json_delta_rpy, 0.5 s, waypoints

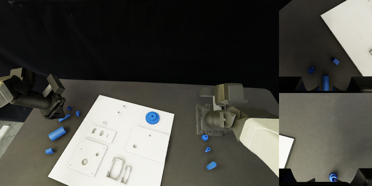R 441 -228 58, 48 3 -88, 5 -100 -1, 40. L 472 364 40, 36 -36 -86, -71 -71 0, 26. Camera 198 -25 569, 62 9 -78, 10 -99 -3

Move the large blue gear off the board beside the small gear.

{"right": {"position": {"x": 59.7, "y": 186.7, "z": 9.9}, "rotation": {"roll": -0.2, "pitch": 0.6, "yaw": 19.8}, "grip": 0.71}, "left": {"position": {"x": 0.1, "y": 0.0, "z": 0.2}, "rotation": {"roll": 0.0, "pitch": 0.0, "yaw": 0.1}}}
